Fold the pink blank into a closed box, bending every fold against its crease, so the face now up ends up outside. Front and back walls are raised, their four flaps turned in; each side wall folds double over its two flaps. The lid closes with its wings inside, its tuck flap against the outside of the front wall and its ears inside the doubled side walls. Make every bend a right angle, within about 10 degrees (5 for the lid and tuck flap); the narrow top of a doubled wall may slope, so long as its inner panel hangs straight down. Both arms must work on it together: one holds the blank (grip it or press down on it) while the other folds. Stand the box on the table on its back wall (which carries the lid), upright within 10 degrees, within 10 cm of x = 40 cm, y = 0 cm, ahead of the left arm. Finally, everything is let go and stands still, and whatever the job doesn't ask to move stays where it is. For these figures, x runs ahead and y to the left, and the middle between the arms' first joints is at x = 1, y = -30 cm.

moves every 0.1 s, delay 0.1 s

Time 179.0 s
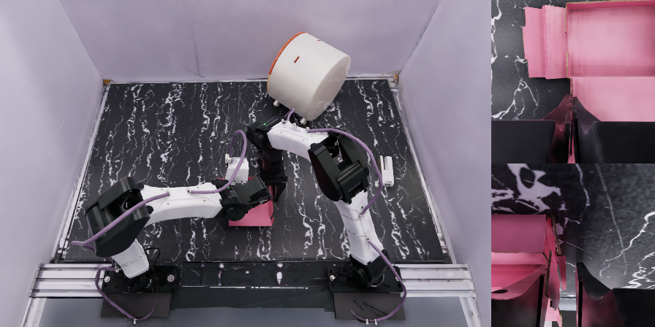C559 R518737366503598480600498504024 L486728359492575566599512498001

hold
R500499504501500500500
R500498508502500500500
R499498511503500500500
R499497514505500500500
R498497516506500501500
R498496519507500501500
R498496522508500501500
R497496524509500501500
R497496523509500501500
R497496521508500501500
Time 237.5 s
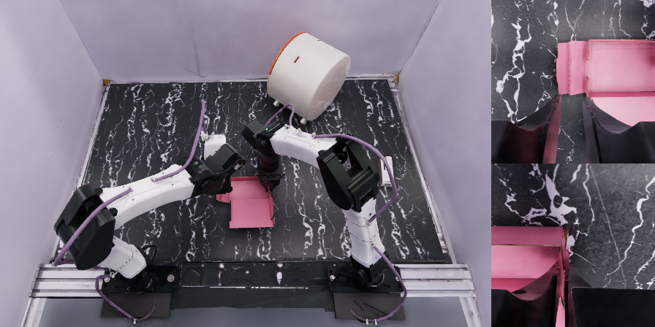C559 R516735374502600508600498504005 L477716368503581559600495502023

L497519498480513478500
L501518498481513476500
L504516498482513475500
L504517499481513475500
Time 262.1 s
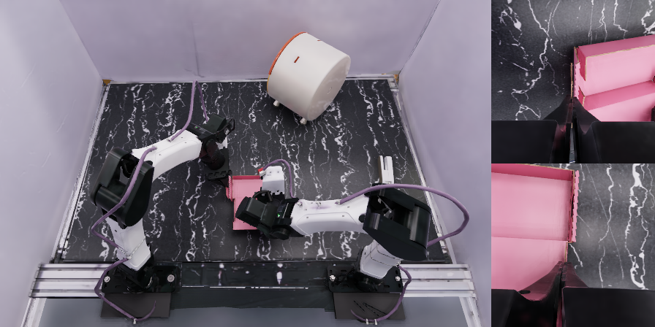C559 R517726358503558581599489505001 L484728373522597515598478501001

L501509501498499524500
L498507500498499526500
R498501499 L497505500498499526500
R498501499 L496503500499499519500
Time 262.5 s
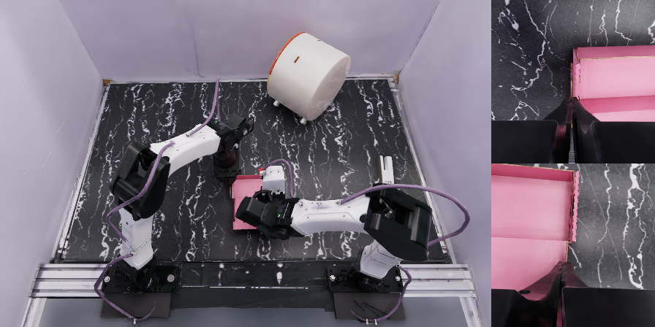C559 R517725358503558582599488504001 L485729374501599513600499501001

R497501499 L495503499500499513500
R497501499 L495502499500499507500
R497501499 L496502500500500505500
R498501499 L497502500500500504500
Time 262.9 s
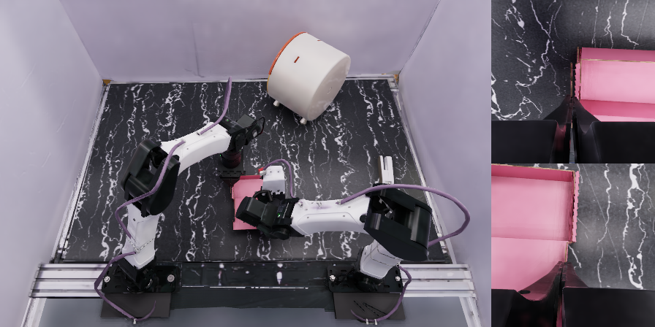C559 R517725358503558582599489505001 L485729374494599513600506501001

R499501499 L498502501500500504500
L498503501500500503500
L499503500
L499502500
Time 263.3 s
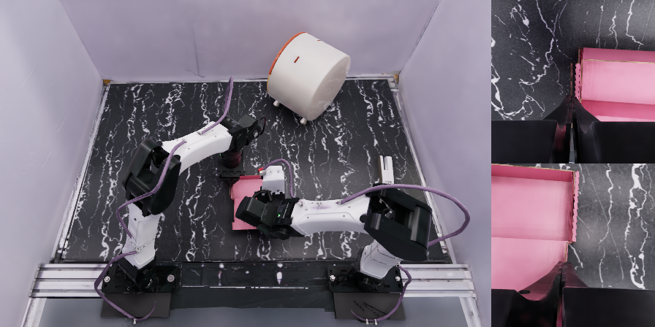C559 R516725358502558581599489505001 L484729373491599512600509502001

hold
hold
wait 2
L503500501497500498525
L506500502494500496525
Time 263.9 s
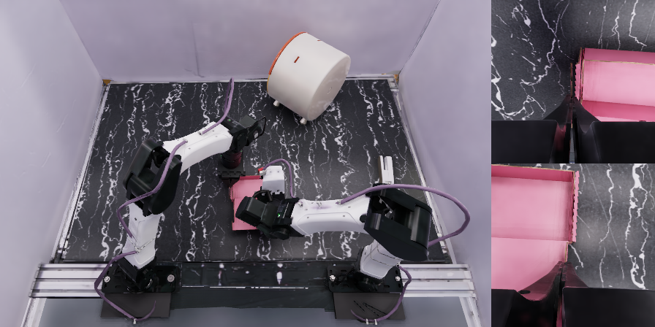C559 R516725358502558581599489505001 L484730373490599512600510502002

L509498502494500495521
L510496499495500495500
L509494497496500495500
L510494497497500494500
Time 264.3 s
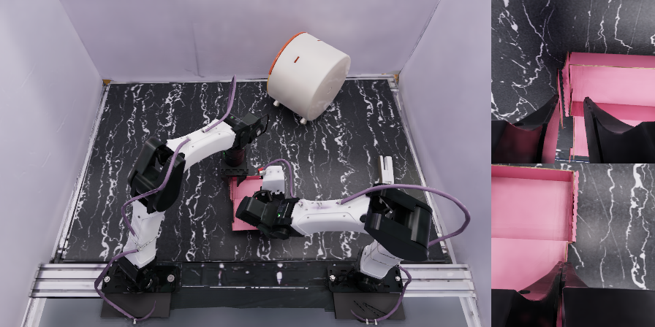C559 R516725358502558581599490505001 L487729375492599510600507501024

L511496498497499494500
L513499498498499494500
L514502499498499495500
L515504498498499496500
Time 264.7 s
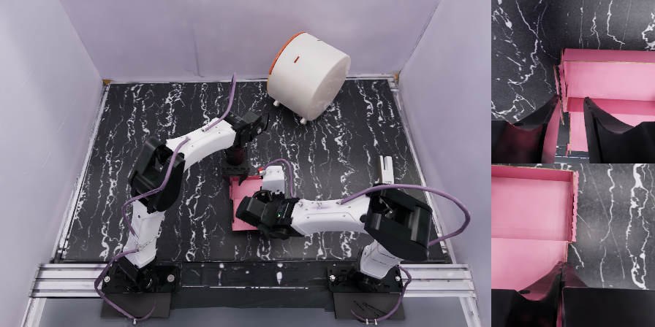C559 R516725358502558581599490505001 L489728374495599509600505500024

L514506499498499496500
L513507499499498496500
L510506500499498496500
L509505502500498496500
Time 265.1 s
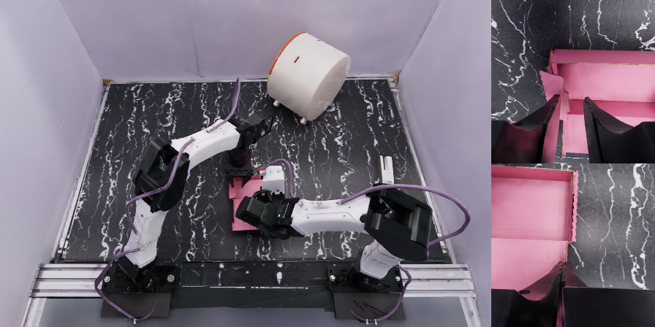C559 R516725358502558581599490505001 L491730374495600508600505500024

L508505502500498496500
L508504502500498496500
L507498501500498496500
L506492501500499496500
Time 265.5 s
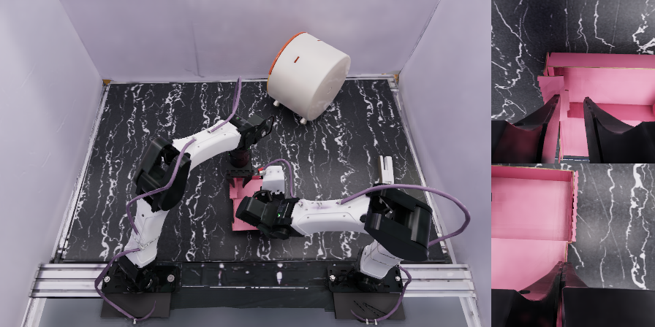C559 R516725358502558581599490505001 L491731374495600508600505500024

L505487500500499497500
L503483500499499497500
L499484499499499497500
L494487497498499497500
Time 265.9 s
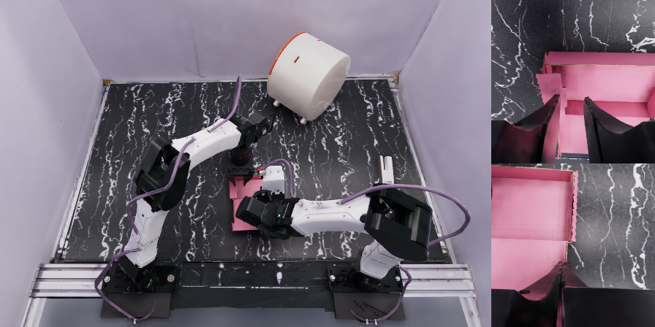C559 R516725358502558581599490505001 L492729375496600509600504500024

L492489497498499497500
L491490496499499497500
L489490497499499497500
L487491497500499497500
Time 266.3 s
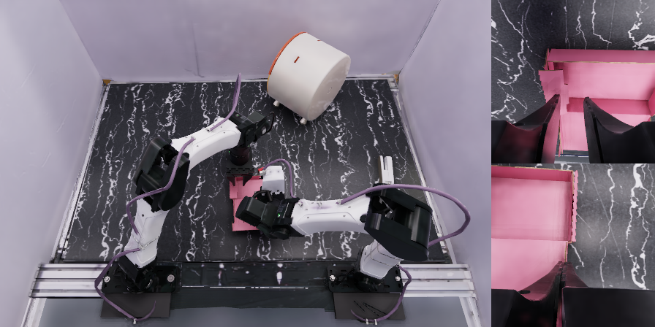C559 R516725358502558581599490505001 L491729374495600507600505500024

L488489498500499496500
L491488498501499496500
L496487500502499495500
L498488500501500495500
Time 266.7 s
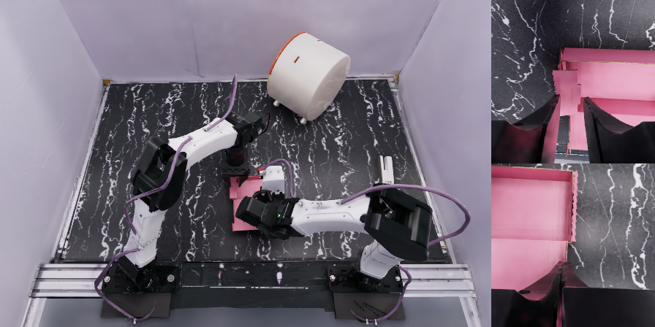C559 R516725358502558581599490505002 L488729374494600506600506501024

L499489500501500495500
L499490500501500495500
L499490500501499495500
L499490501502499496500
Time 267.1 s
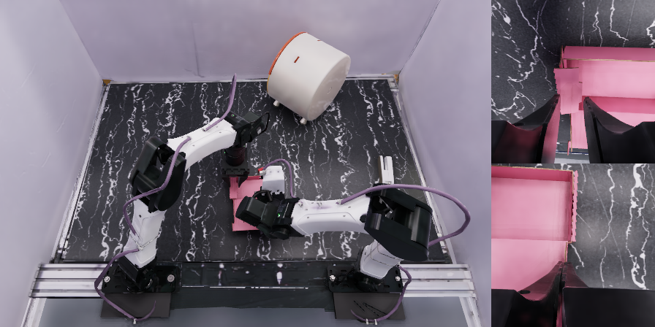C559 R516725358502558581599490505002 L488728373494600506600505500024

L500493501502499497500
L501497501
L501502500
L500504499
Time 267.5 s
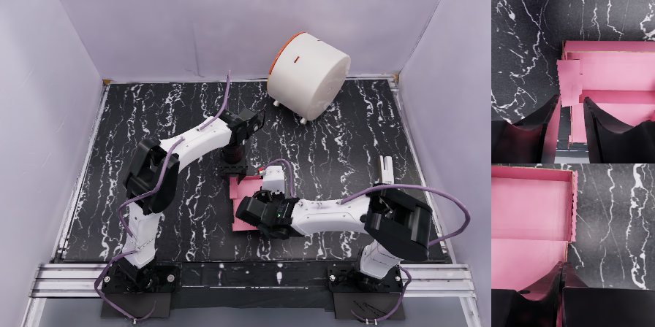C559 R516725358502558581599490505002 L488725374498600508600502501024

L500503500
L500503499
L500502500
hold
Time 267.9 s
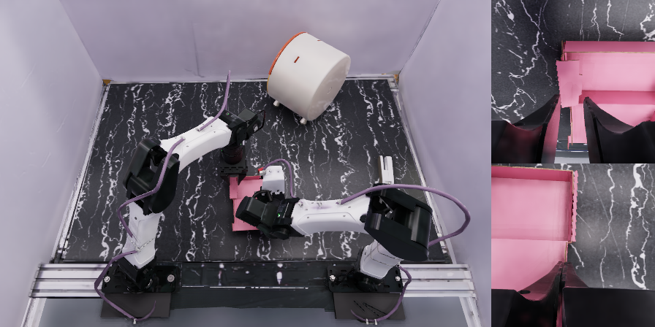C559 R516725358502558581599490505002 L488726374498600508600502501024

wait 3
L494503500
L489503499
L486506499
L485505500
L492502502
L498500503502501497500
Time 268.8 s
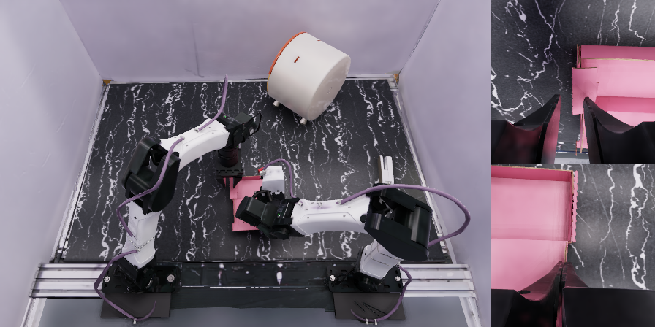C559 R516725358502558581599490505002 L483730373495600505600504502024

L503499504503501497500
L505500503503501497500
L506499503502501498500
L506500501
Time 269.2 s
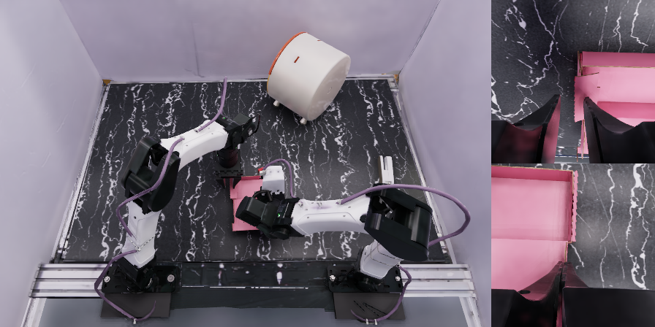C559 R516725358502558581599490505002 L484731373497600506600503502024

L507500501
L508501501
L509504501
L509506501
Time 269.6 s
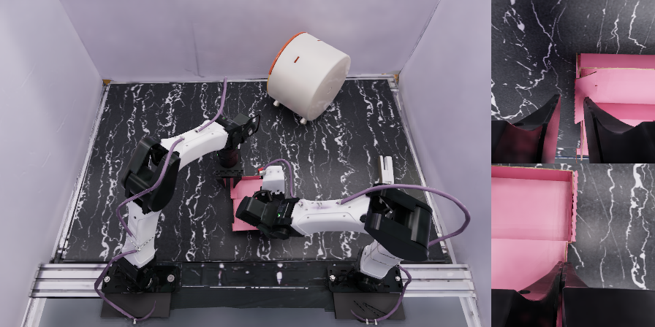C559 R516725358502558581599490505002 L484731374497600507600503502024

L509508501
L508510501
L506510500
L505508499
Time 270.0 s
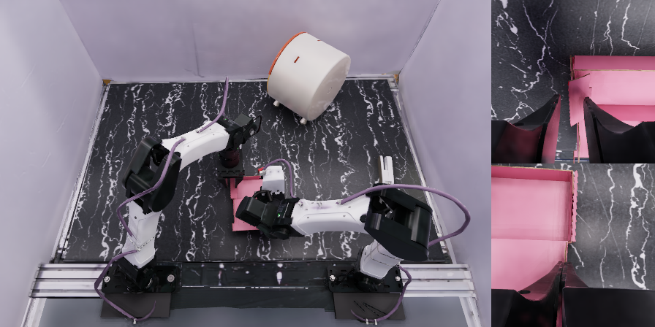C559 R516725358502558581599490505002 L486732374498600508600502501024

L504507499
L504506498
L504506498
L503506498
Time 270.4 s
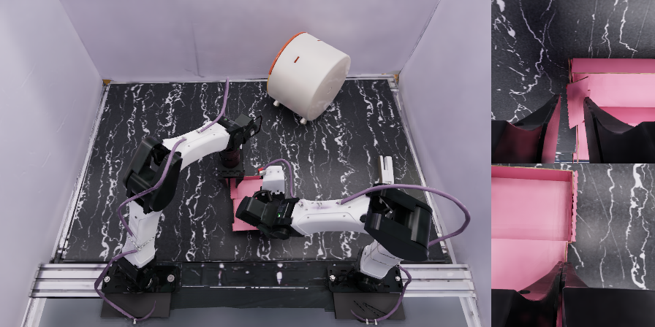C559 R516725358502558581599490505002 L486732374498600508600501501024

L503506498
L502504499
hold
hold
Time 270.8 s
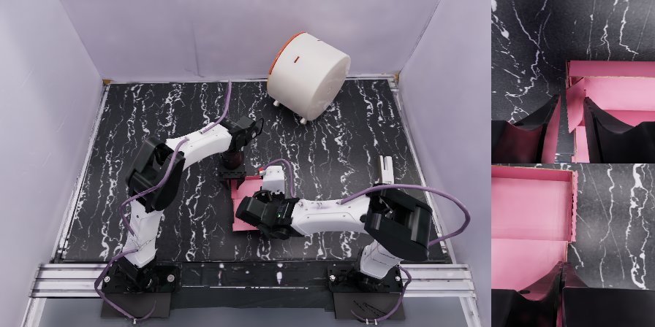C559 R516725358502558581599490505002 L487734374498600507600502501024

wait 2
L501496500
L502493500
L501489500
L499485500
L495483500
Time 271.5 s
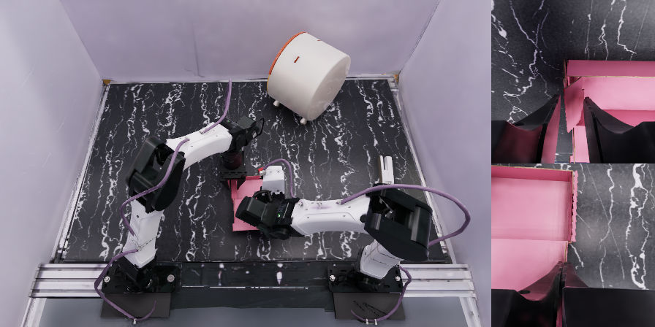C559 R516725358502558581599490505002 L487734374498600507600502502024

L492483500
L491485500
L491487501
L492490501
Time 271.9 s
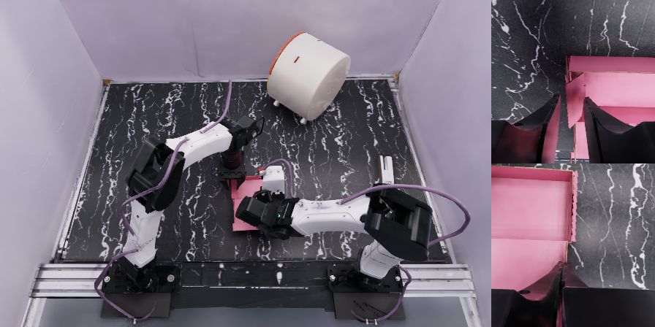C559 R516725358502558581599490505002 L487733373497600506600503501024

L492493501
L493496501
L494498501
L495499502
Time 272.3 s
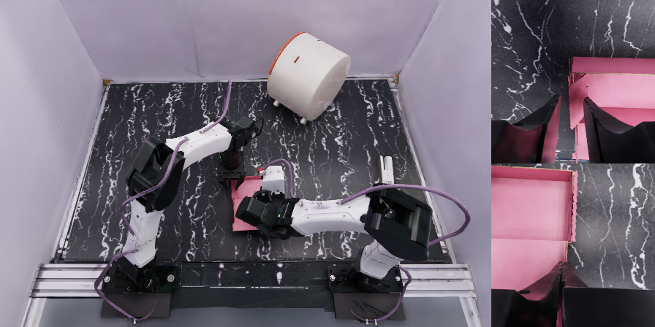C559 R516725358502558581599490505002 L486734373497600506600503502024

L495500502
L495500502
L495499502
L497495502
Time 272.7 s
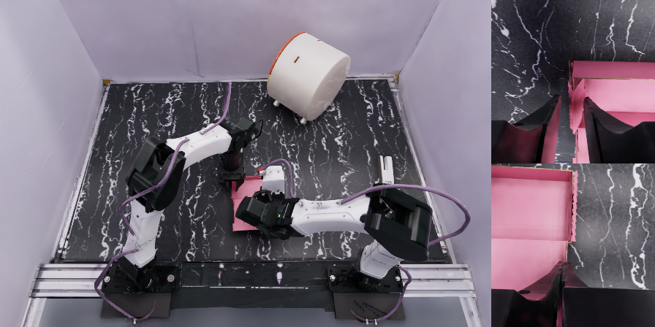C559 R516725358502558581599490505002 L486735373497600506600503502024

L498492502
L498486502
L498480502
L497476502
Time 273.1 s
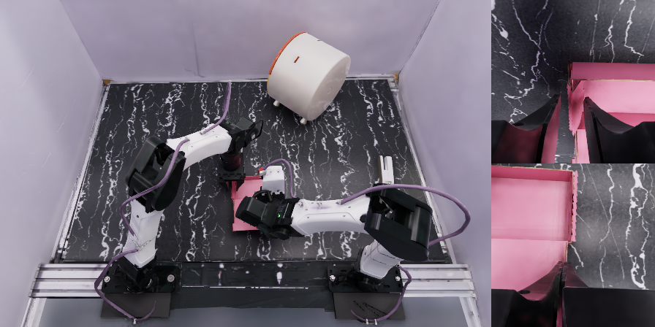C559 R516725358502558581599490505002 L486735373497600506600503502024

L496473502
L493477501
L490479500
L491480501
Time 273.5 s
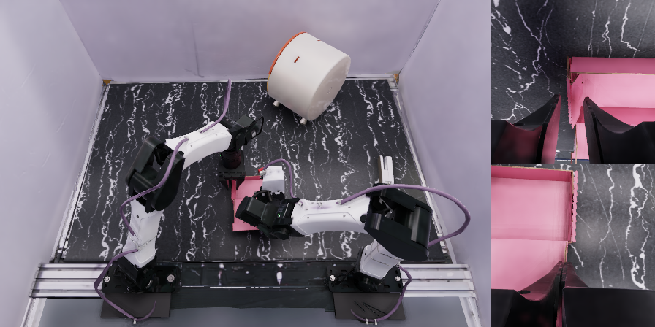C559 R516725358502558581599490505002 L486733373497600506600503502024

L492481502
L494481502503501499500
L494482501502501499500
L494482501
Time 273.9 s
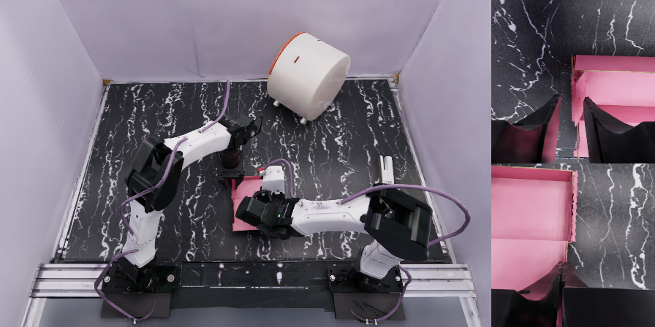C559 R516725358502558581599490505002 L485733373497600505600503502024

L494482501502501499500
L495484502503501499500
L497489502
L499496501
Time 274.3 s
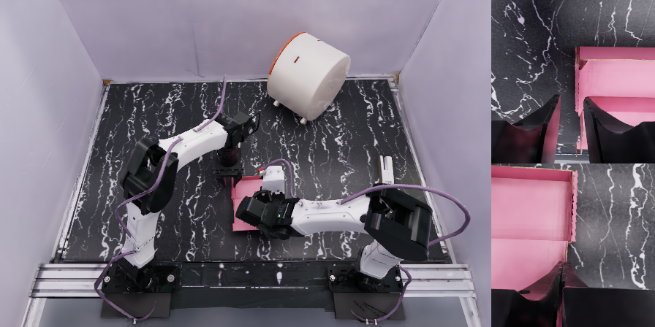C559 R516725358502558581599490505002 L484728373499600508600501501024

L499502500
L500504500
L500504501
L500504501
L500504501
L500504501
L500503501
L500503500
L500503501
L497504501495500500500
L494504500491500500500
L494505500492500500500
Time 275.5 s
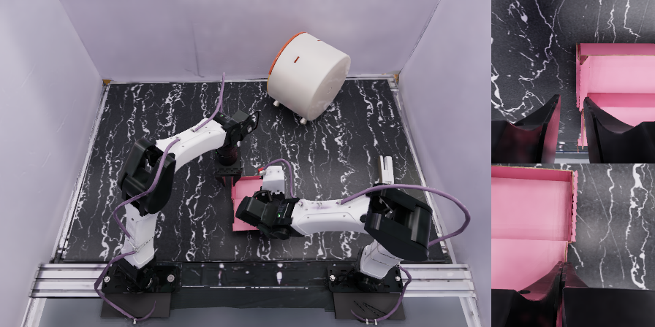C559 R516725358502558581599490505002 L484728374498600506600502501024

L495505497493500500500
L499504493495501499500
L502505493496501499500
L503506494497501499500
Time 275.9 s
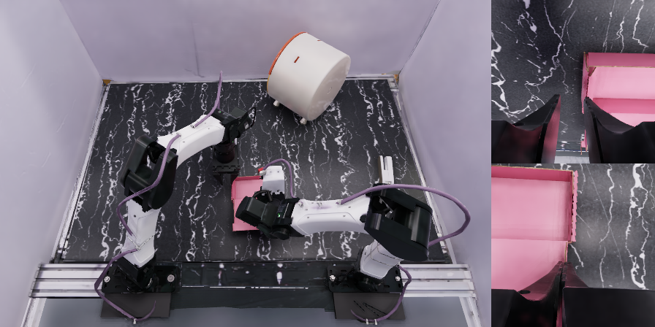C559 R516725358502558581599490505002 L482729375498600503600502502024

L503507494497501500500
L503508494497501500500
L504509494497501499500
L504508495
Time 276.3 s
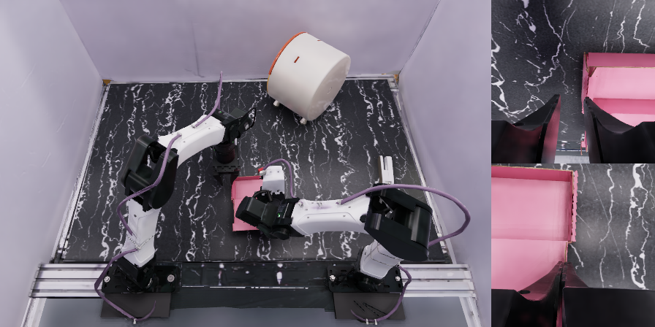C559 R516725358502558581599490505002 L482729375497600503600502502024

L504508495
L504508495
L504508494
L503507494
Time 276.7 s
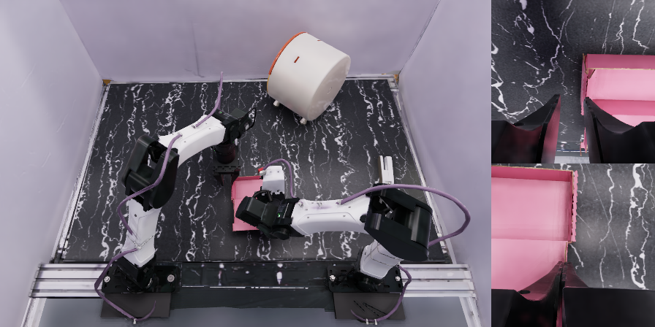C559 R516725358502558581599490505002 L482730375498600503600502502024

L503507494
L502507494
L502507494
L502507494
L501505495
L501502497
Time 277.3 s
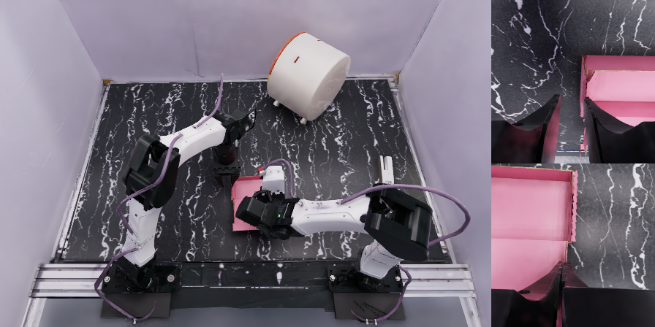C559 R516725358502558581599490505002 L483731374499600501600501502024

L501500498
hold
hold
hold
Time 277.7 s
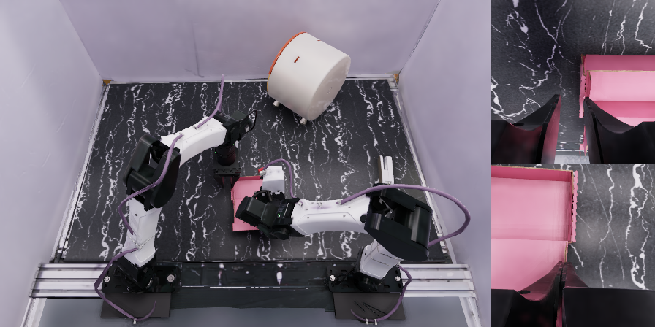C559 R516725358502558581599490505002 L483731374499600500600501501024

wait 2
L500501500
L500501499
L501502499
L501503499
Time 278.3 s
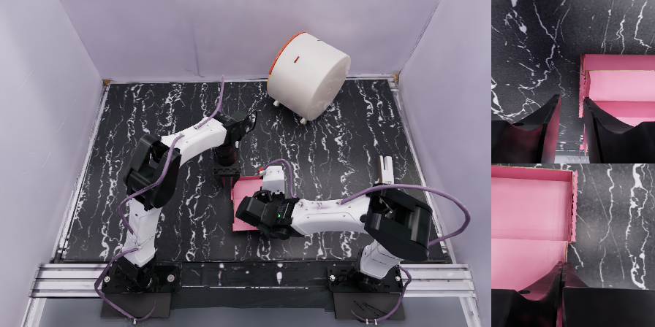C559 R516725358502558581599490505002 L483732373499600500600501501024

L501503500
L500503500
L500502501
hold
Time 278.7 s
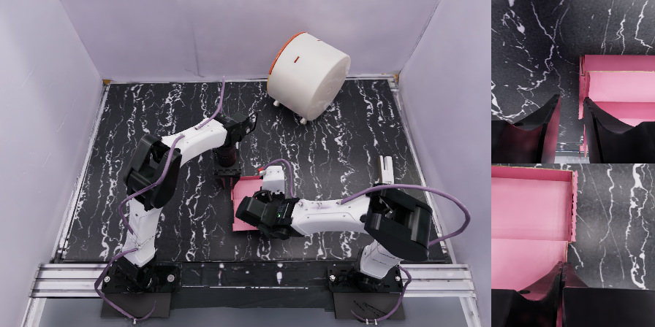C559 R516725358502558581599490505002 L483732373499600500600501501024

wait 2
L500498501
L500494500
L498487500
L497479500
L491469499505498495500
L486459498511497490500
